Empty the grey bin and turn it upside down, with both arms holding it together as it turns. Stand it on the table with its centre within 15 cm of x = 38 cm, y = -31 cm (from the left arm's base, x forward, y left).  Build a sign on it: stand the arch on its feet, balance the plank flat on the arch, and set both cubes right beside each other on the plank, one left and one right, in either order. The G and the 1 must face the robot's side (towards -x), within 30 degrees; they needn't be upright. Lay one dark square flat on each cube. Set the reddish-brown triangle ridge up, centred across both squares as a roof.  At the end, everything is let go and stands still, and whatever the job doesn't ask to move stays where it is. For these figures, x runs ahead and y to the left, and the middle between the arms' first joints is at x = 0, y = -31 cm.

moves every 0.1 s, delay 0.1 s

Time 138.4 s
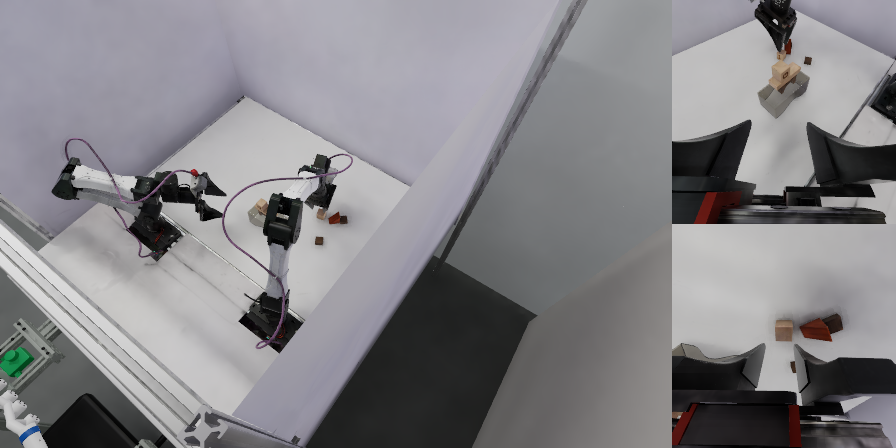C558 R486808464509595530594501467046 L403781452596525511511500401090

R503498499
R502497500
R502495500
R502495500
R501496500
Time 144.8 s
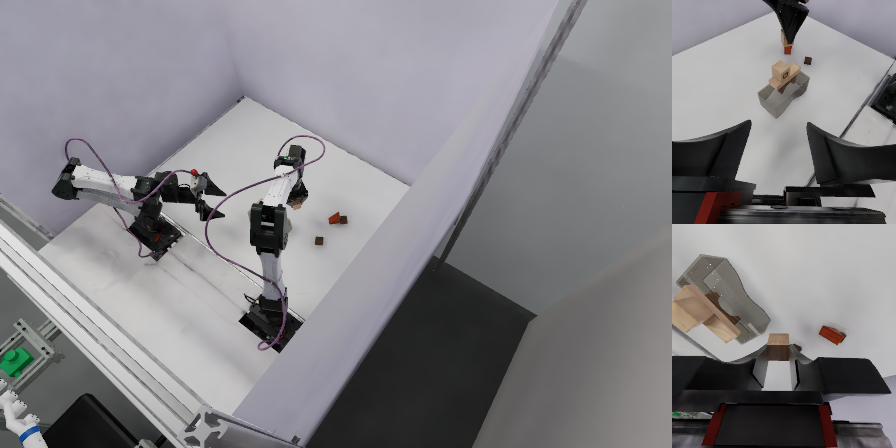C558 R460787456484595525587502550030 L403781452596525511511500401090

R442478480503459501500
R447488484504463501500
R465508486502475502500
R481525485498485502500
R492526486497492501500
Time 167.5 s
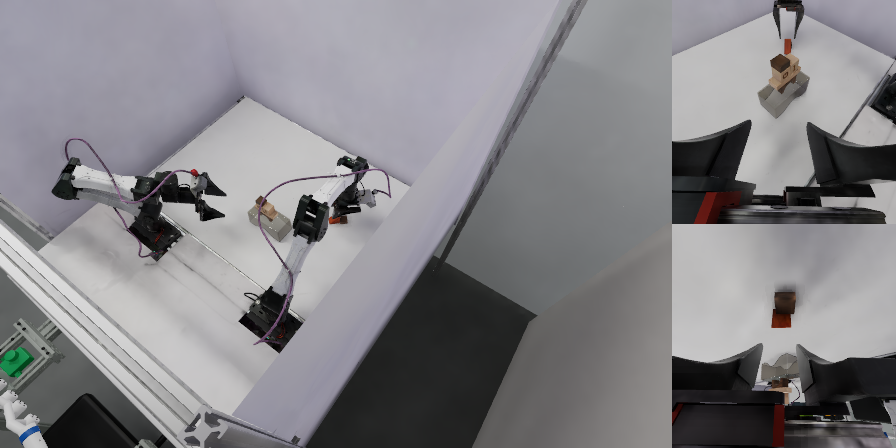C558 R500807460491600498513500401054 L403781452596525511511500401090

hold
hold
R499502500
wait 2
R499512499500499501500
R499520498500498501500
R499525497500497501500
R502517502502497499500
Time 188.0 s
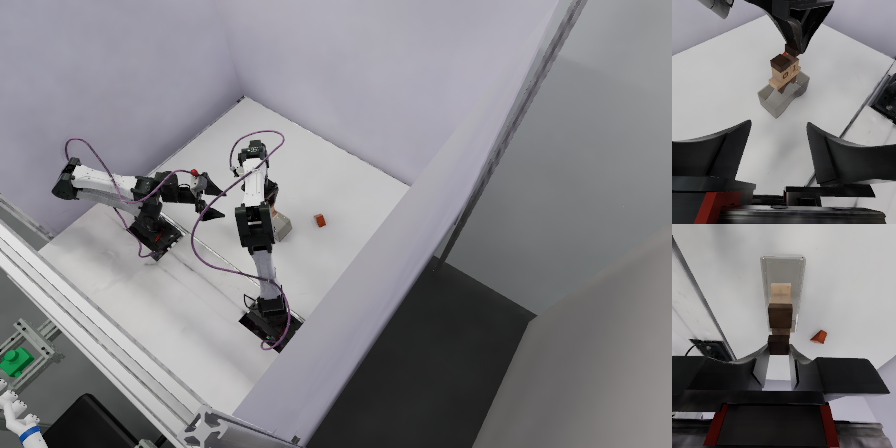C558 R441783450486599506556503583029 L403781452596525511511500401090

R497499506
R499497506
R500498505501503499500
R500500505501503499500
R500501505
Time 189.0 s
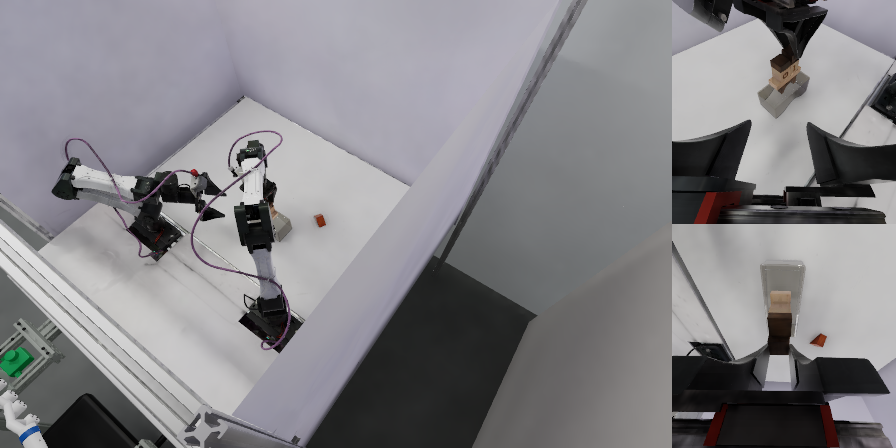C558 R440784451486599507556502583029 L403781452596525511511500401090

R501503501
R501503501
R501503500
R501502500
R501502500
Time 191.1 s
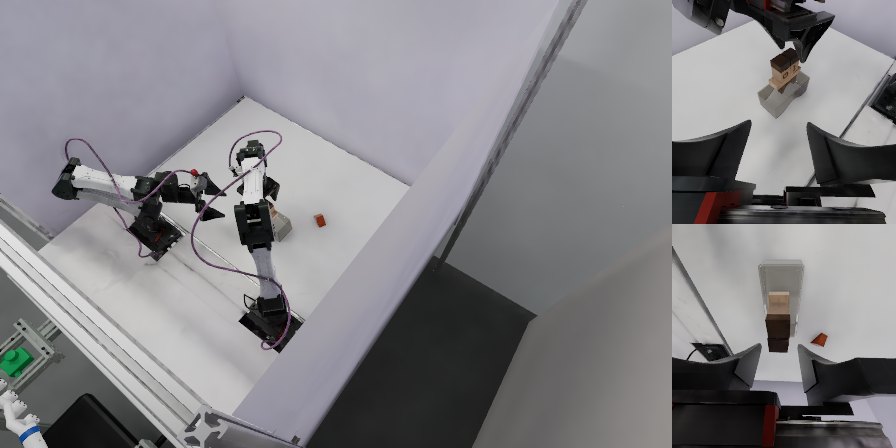C558 R440782453487599508558501581059 L403781452596525511511500401090

R534469502504509504495
R543488501504511506495
R546506499503511507500
R532505500504507506500
R527500507510506506500
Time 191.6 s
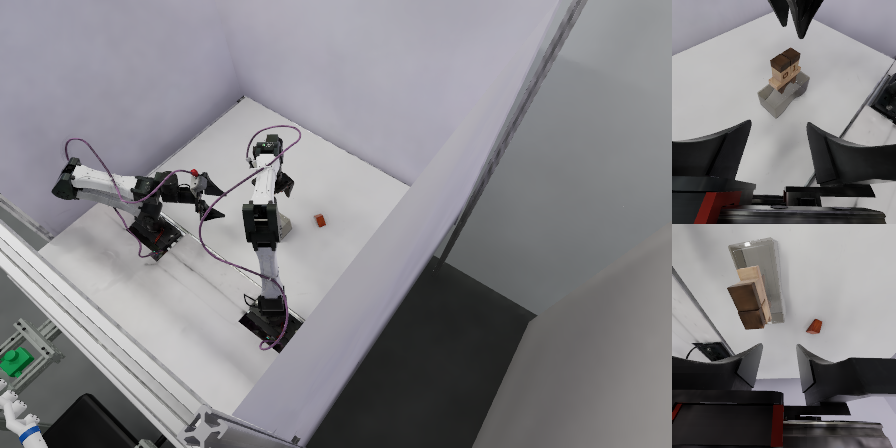C558 R456782453485598509570504571055 L403781452596525511511500401090

R526499512514506506500
R531503512514508507500
R528500513513507506500
R529503516514507506500
R527506516514507506500
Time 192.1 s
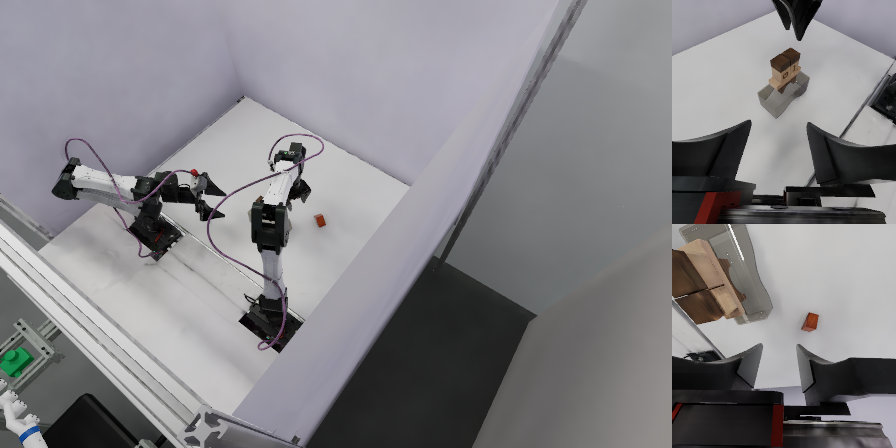C558 R468788454482597518578503562055 L403781452596525511511500401090

R530511515514507506500
R526504514514506505500
R527506516515507504500
R524508517515507505500
R523510517514507505500
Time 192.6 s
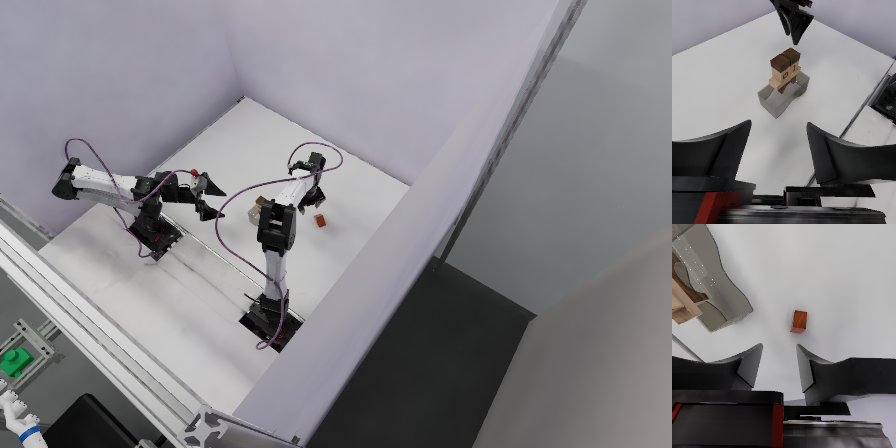C558 R477798455479594526585504553055 L403781452596525511511500401090

R522507517514507504500
R516501516512505503500
R509504514510504503500
R505504512508503504500
R504507510507503504500
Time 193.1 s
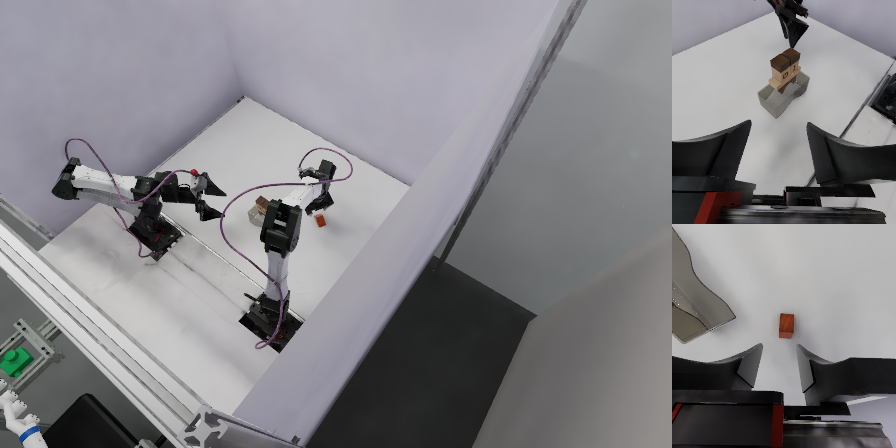C558 R483803458479591536588501548055 L403781452596525511511500401090

R505506508506503504500
R504507507505503503500
R503506507505503503500
R503506507505503503500
R504506507505503503500
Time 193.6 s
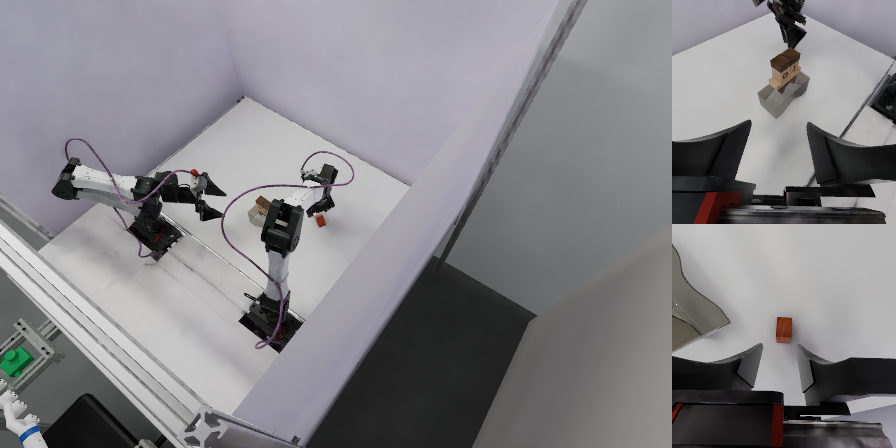C558 R484807459479590539589501546055 L403781452596525511511500401090

R504504506504503503500
R503501506504502503500
R502499505504502503500
R501497505504501503500
R501497504503501503500
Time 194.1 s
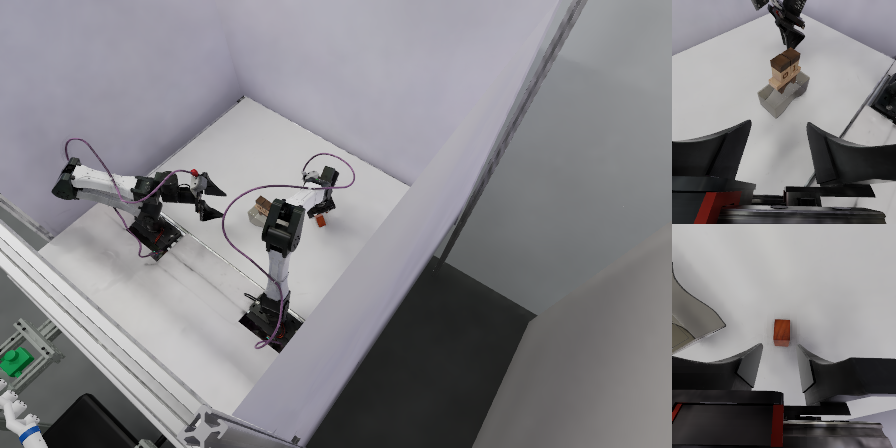C558 R484809459479589540589501545055 L403781452596525511511500401090

R501496504503501503500
R501496504503501502500
R501497504
R500497503
R500498501
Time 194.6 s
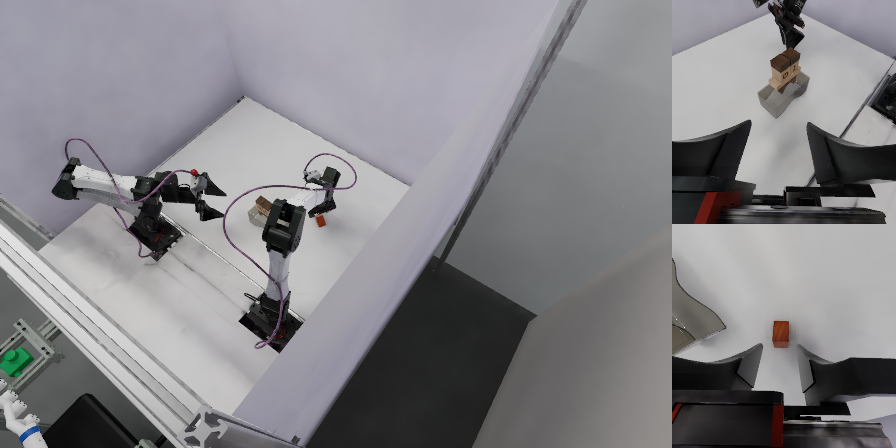C558 R485809460477588543590502544055 L403781452596525511511500401090

hold
hold
hold
R501507500
R501514500
R500519500499501500500
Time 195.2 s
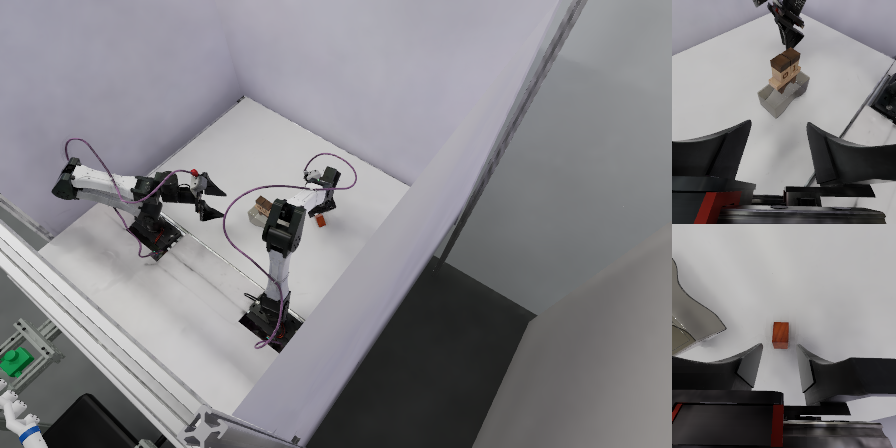C558 R485809460477587543590501544055 L403781452596525511511500401090

R500521499
R501520500
R501515499
R501513500
R501513500
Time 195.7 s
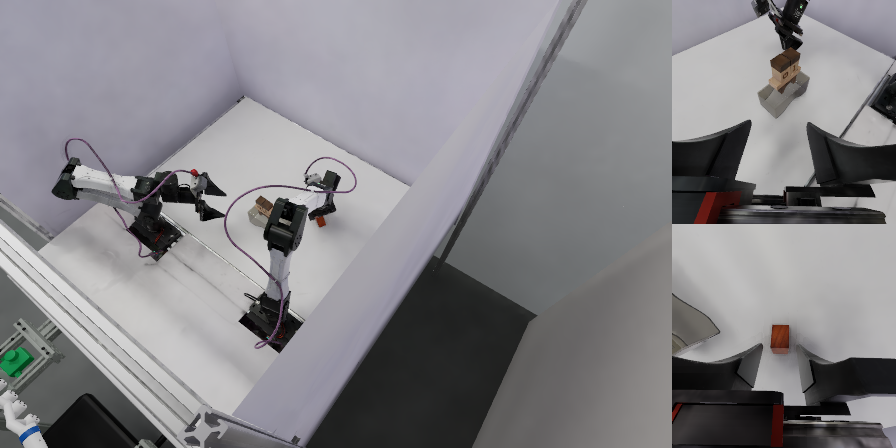C558 R485814460477587543590502543055 L403781452596525511511500401090

R500515499
R500517498
R500514498
R500510498
R500507498
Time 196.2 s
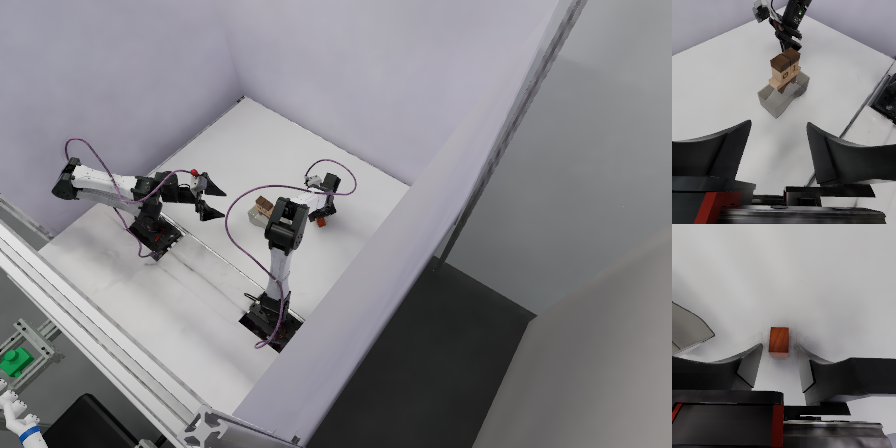C558 R485817461477587543590502543055 L403781452596525511511500401090

R500506498
R500506498
R500506498
R500505497
R500504497
R500502498
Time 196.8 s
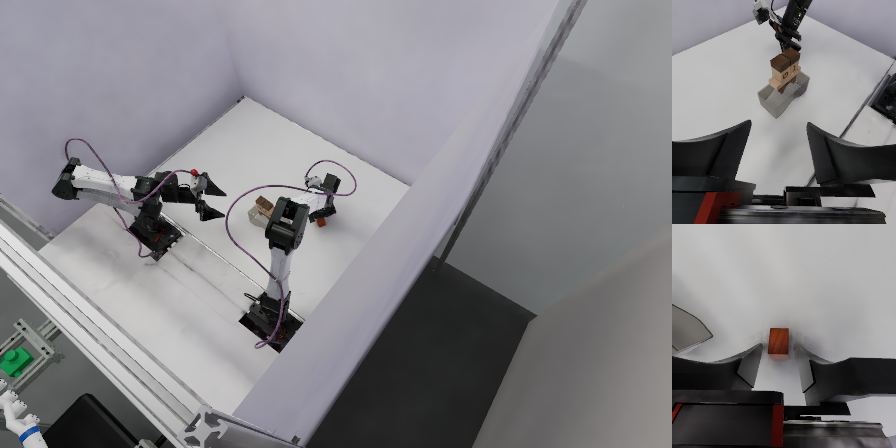C558 R485818460477587543590502543055 L403781452596525511511500401090

hold
hold
R501501500500501499494
R500501500500501499494
R500500500500501499488
R500499500500500499488
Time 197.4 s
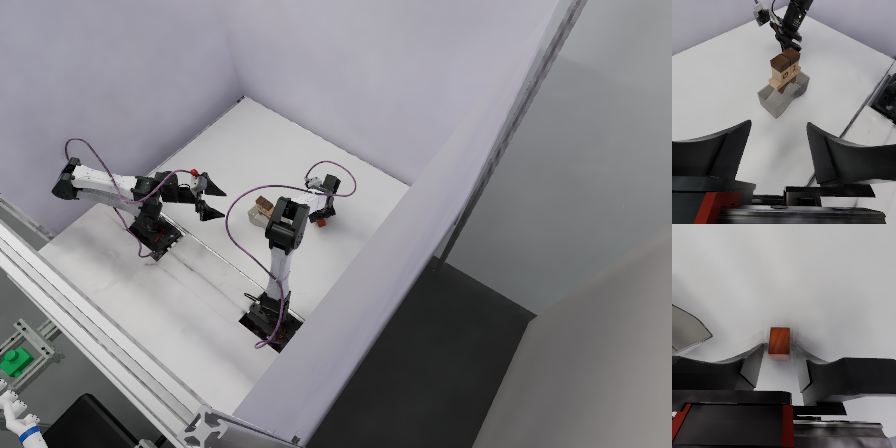C558 R485819460478588542591502542047 L403781452596525511511500401090

R501498501501500500488
R501498501501500500488
R500498501501500500488
R499498501501499500488
R499499501500499500488
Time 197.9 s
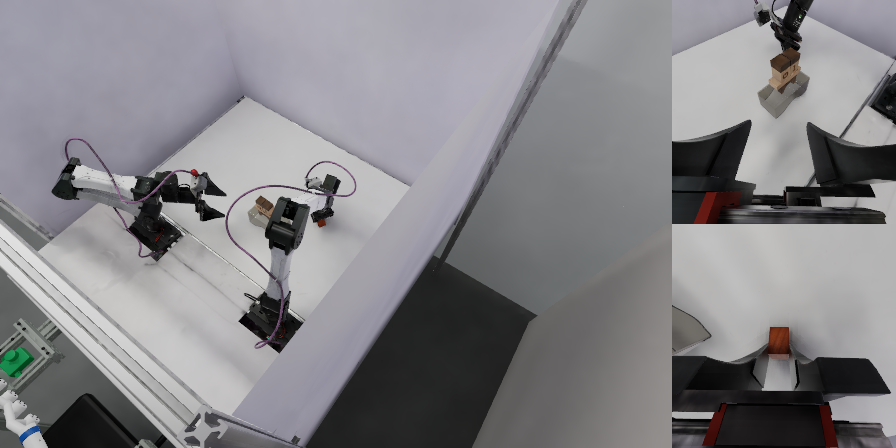C558 R485819460478588543591502542030 L403781452596525511511500401090

R500499501500499500494
R500499501500500500494
R498480500500498500494
R497461500500497500504
R485443498500492500500
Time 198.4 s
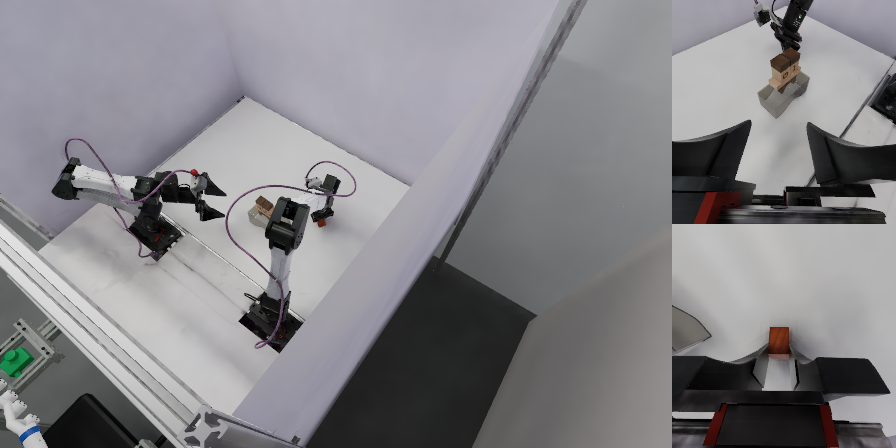C558 R485818459477588541591504542029 L403781452596525511511500401090

R475428499502488499500
R460424497503484499500
R449427493502482500500
R444436489500482501500
R444442486498482502500
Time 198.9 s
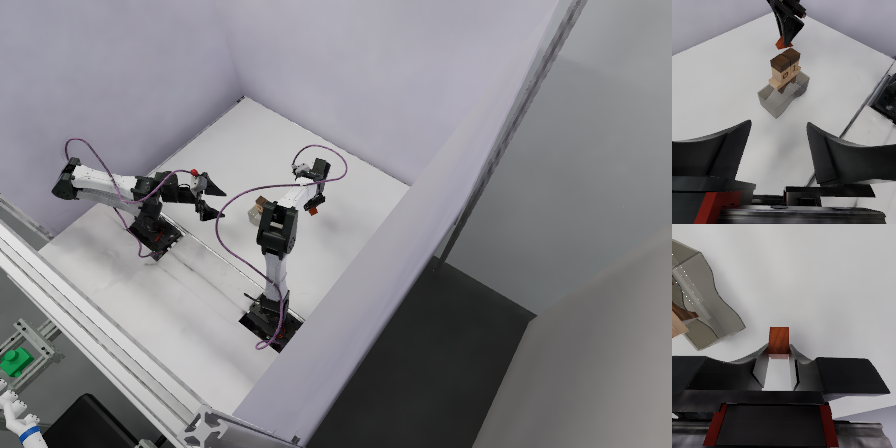C558 R473796461473588540583500555029 L403781452596525511511500401090

R444444485498482502500
R443444484499483502500
R440445483499483502500
R439446482500483502500
R444455483500485502500
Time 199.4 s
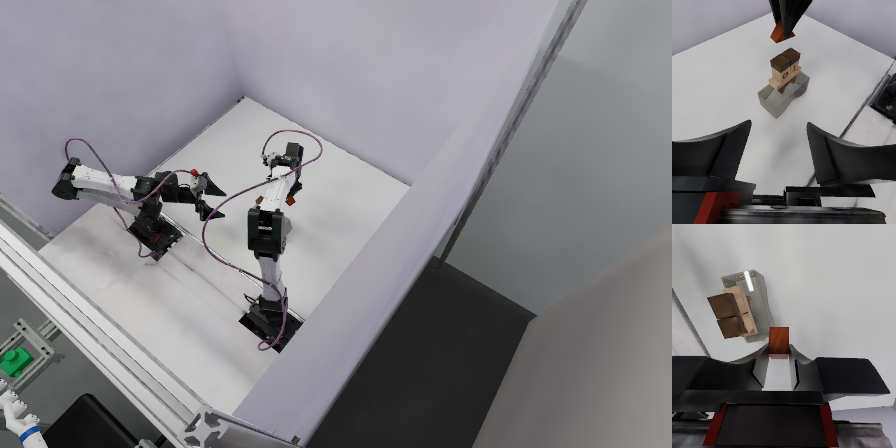C558 R452779459465588533570501572029 L403781452596525511511500401090

R452466483499487501500
R462475483499490501500
R470479486499493501500
R481483489500496501500
R489490492
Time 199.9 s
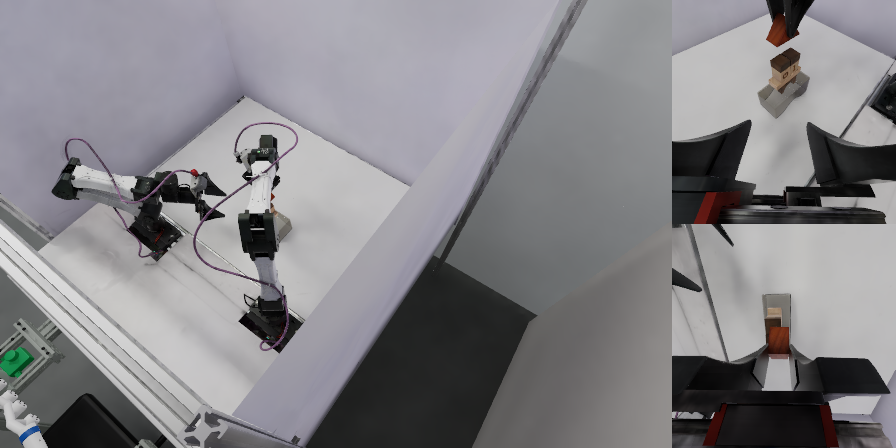C558 R437773456461588526559502581029 L403781452596525511511500401090

R494496494
R496499495
R495501495501499501500
R495500498
R495499499503499501500
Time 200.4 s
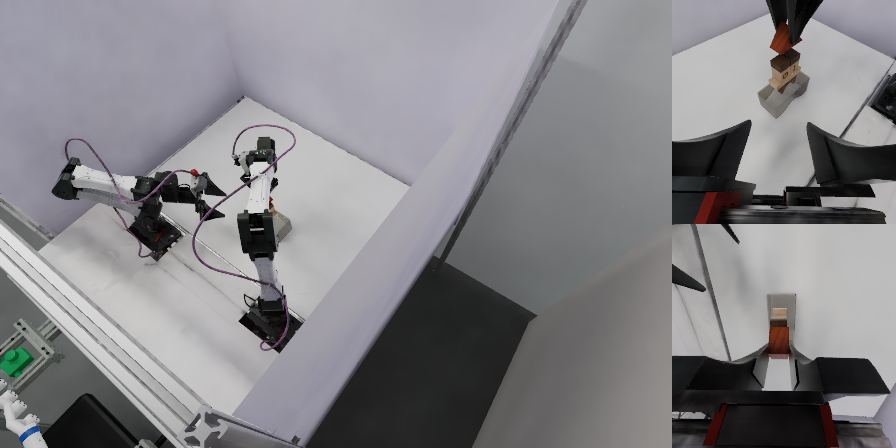C558 R437775455461589524559504581029 L403781452596525511511500401090

R495499499503498501500
R495498499504498501500
R495495499504498501500
R495492499504498501500
R495490499504498501500
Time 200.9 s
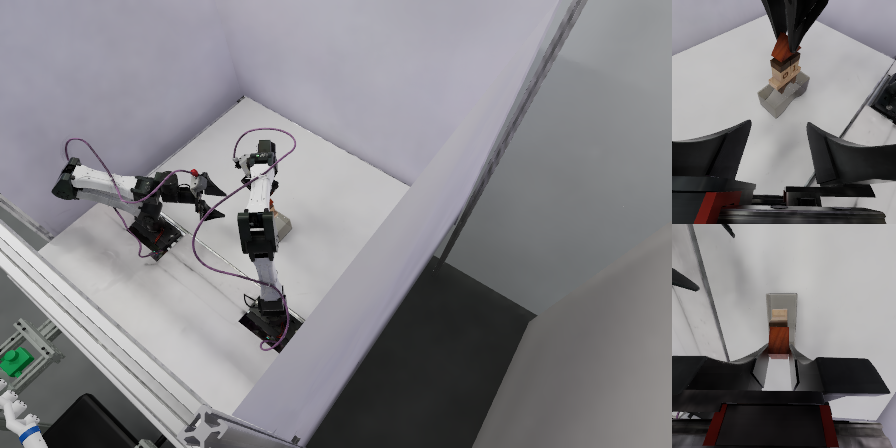C558 R437779455461589524559504581029 L403781452596525511511500401090

R495489499504498501500
R495489498504498501500
R495489498503498501500
R496491498503499501500
R497494499
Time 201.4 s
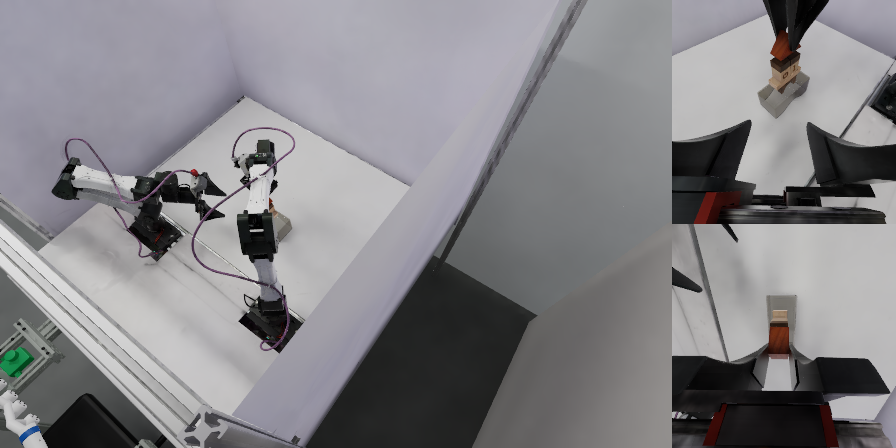C558 R436776455460588526558502581029 L403781452596525511511500401090

R498498500
hold
R499502500
R499502500
R500502500
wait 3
R500504501
R500506501498499500500
R500508501
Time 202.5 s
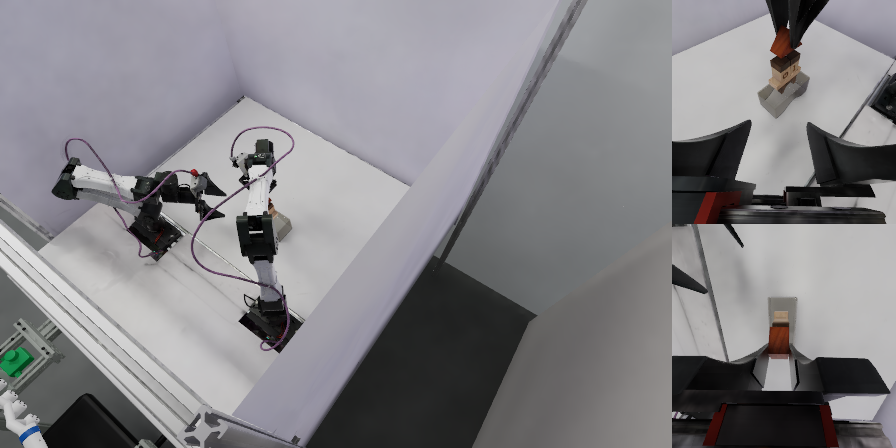C558 R435776455460588527558502582030 L403781452596525511511500401090

R500509501
R501511501
R501512501
R501510502
R501508503
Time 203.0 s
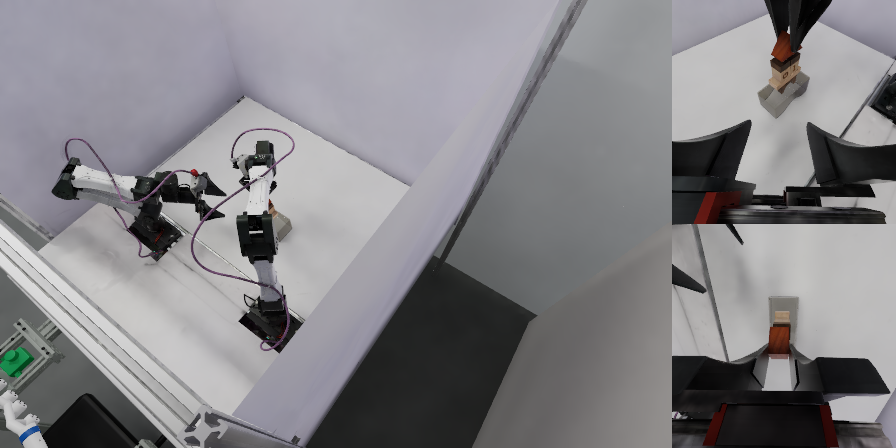C558 R435777454459588526557503582030 L403781452596525511511500401090

R501507503
R501507502
R501507501
R501506501
R501506501
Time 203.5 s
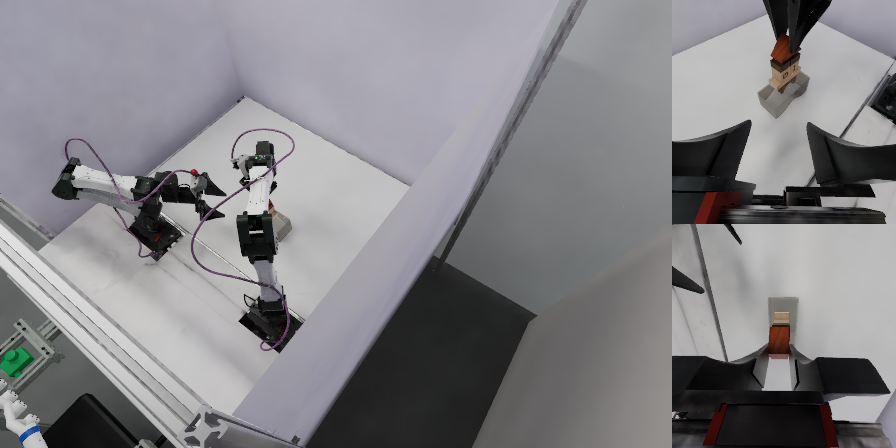C558 R435778454459588526557502582030 L403781452596525511511500401090

R501505501
R501505501
R501504501
R501502501
hold
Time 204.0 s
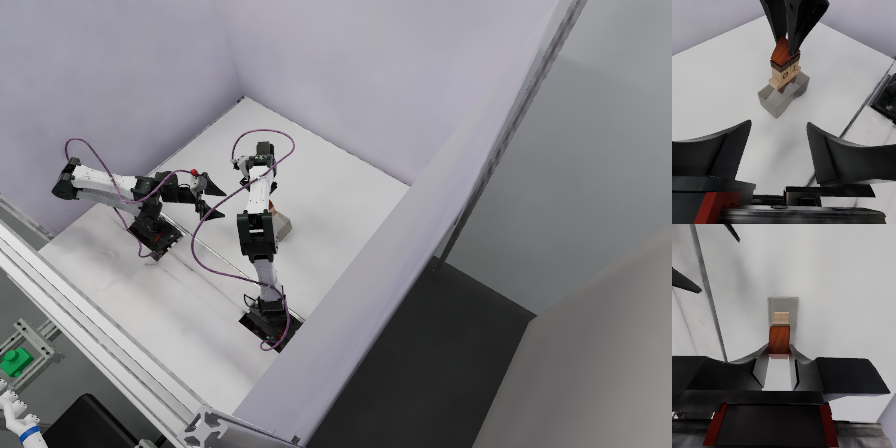C558 R435779455459588525557503582030 L403781452596525511511500401090

hold
hold
R500499500501501500531
R500499500501501500531
R500499500501501500524
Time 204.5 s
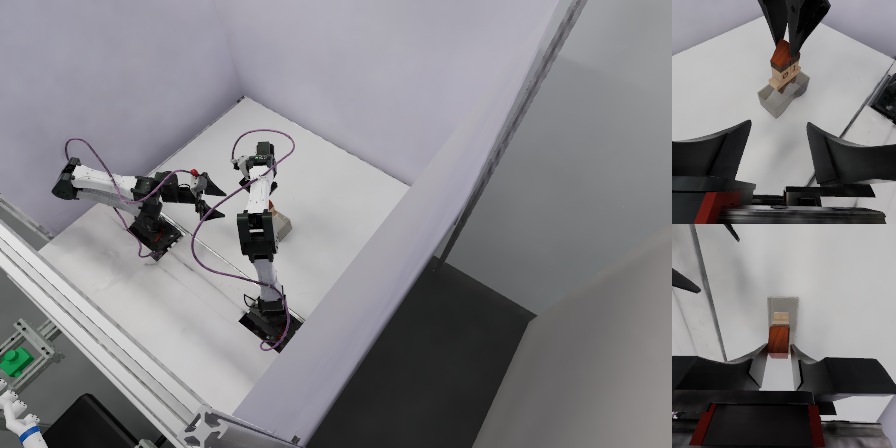C558 R435780455459588525557503582058 L403781452596525511511500401090

R501498499
R501498499
R501498499
R500497499
R500489496499500500500
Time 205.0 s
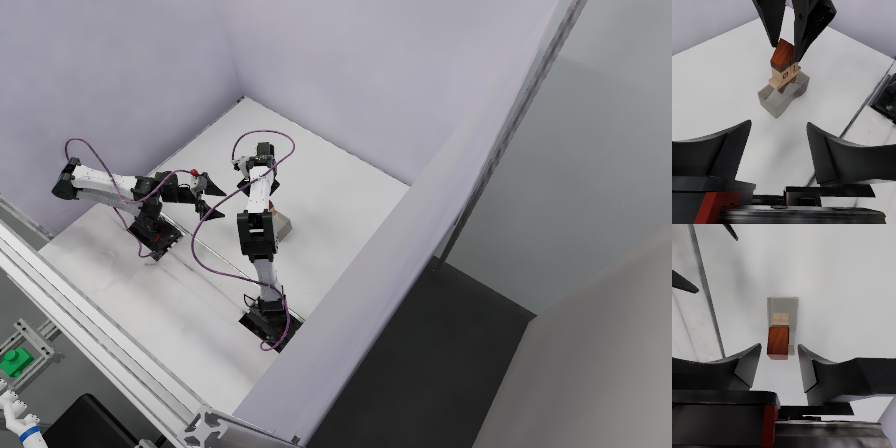C558 R435780455459588525557503582059 L403781452596525511511500401090

R500482493497501500500
R499465498502502503500
R498450504507504506500
R506452495515507513531
R515456482521511518531
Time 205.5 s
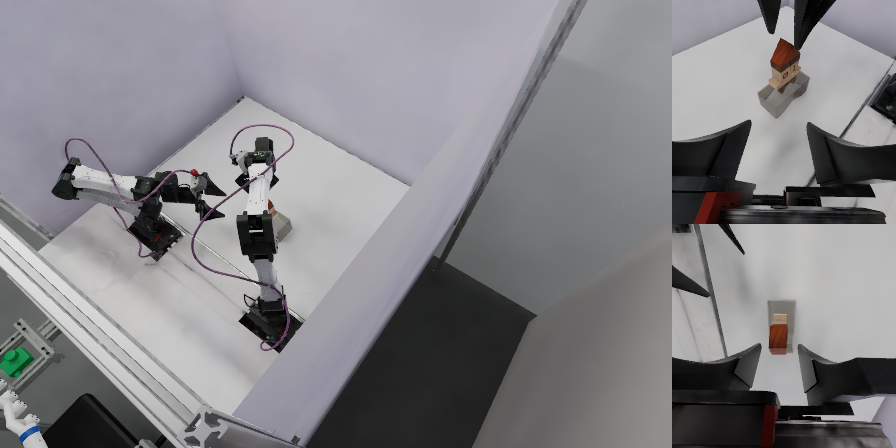C558 R434771456457585530558501581069 L403781452596525511511500401090

R527471463524514522521
R530480458527515524500
R528493458527514525500
R527500459525513524500
R526503465521513519500
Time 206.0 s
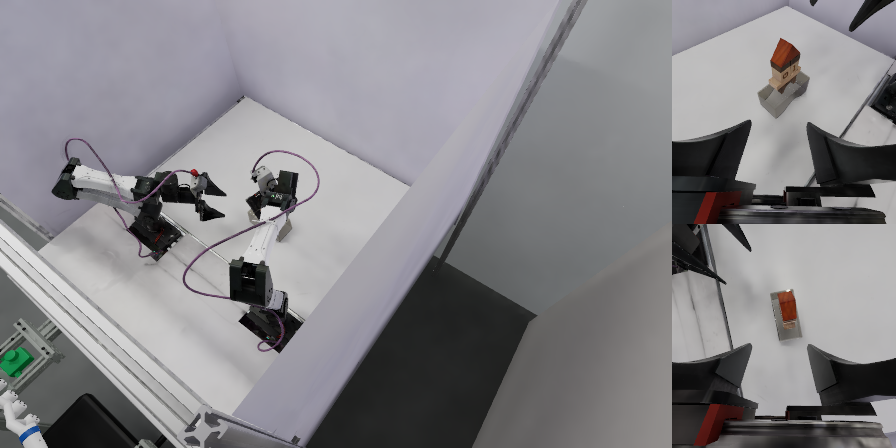C558 R449769434449560562577499564090 L403781452596525511511500401090

R526503470517513515500
R515499485511507510500
R505496496506501507500
R497495504503497504500
R496497504502497503500
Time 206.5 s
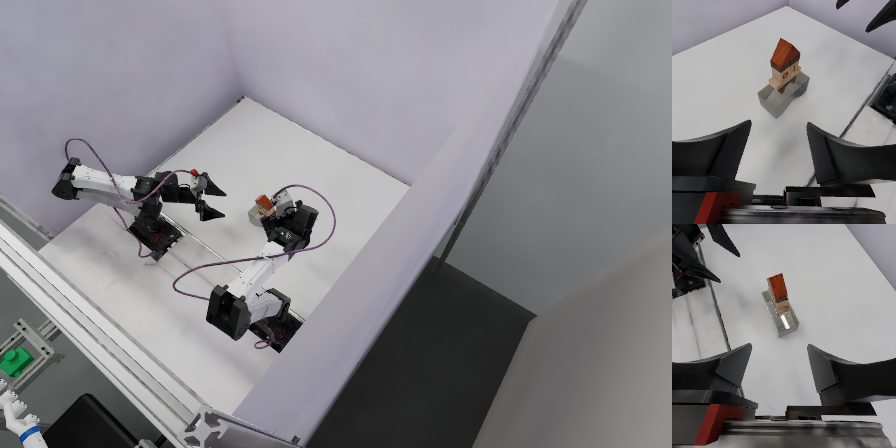C558 R456771426453545576585501553090 L403781452596525511511500401090

R498497504501498502500
R498498503
R499499502
R500499502
R500498501
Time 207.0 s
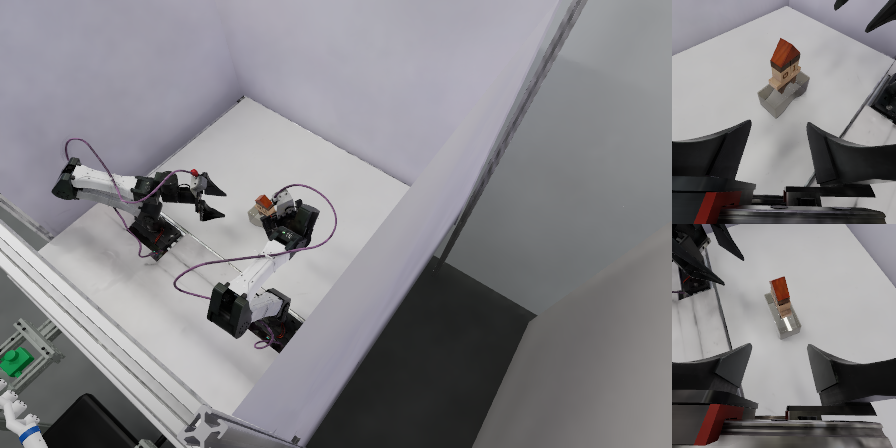C558 R455771426451544575584502554090 L403781452596525511511500401090

R500497501
R500497501
R501497501
R501497501
R501497501
R501498501
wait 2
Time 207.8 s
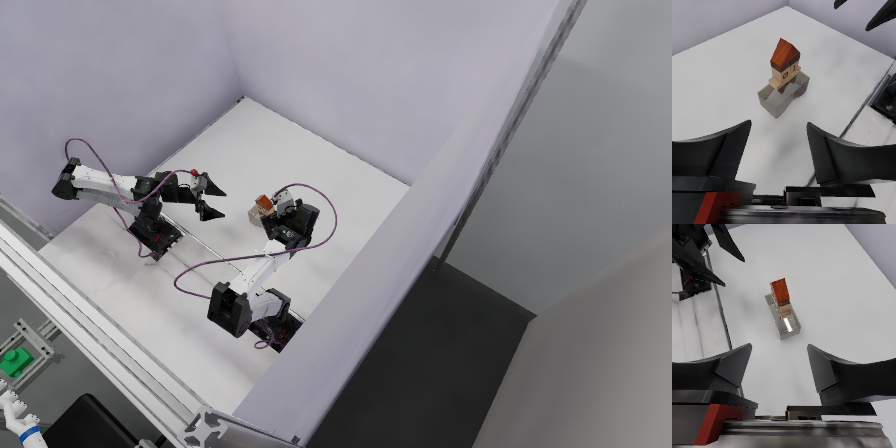C558 R455770426450544575584502554090 L403781452596525511511500401090

hold
hold
hold
hold
hold
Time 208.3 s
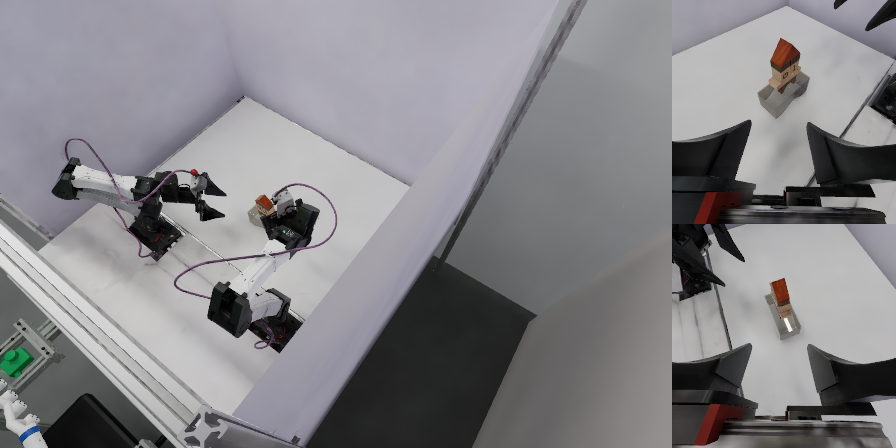C558 R455770426450544575584502554090 L403781452596525511511500401090

hold
hold
hold
hold
hold
